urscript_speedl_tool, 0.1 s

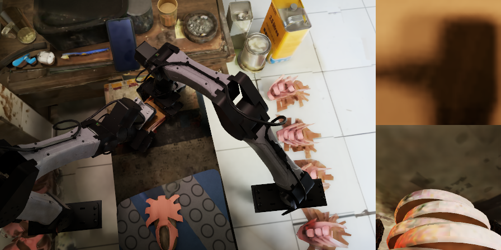R -113 911 349, -25 94 -25, 77 3 -63, 93. L -160 916 282, 28 89 35, 79 -1 -61, 87. Camera 933, -1 95 31, 100 2 0

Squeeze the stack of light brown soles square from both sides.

speedl(in_tool([0.002, -0.002, -0.013, 0.05, -0.02, -0.01]), a=5) # right
rq_move(0) # right
speedl(in_tool([0.015, -0.003, -0.010, 0.03, 0.06, 0.01]), a=5) # left
rq_move(15) # left
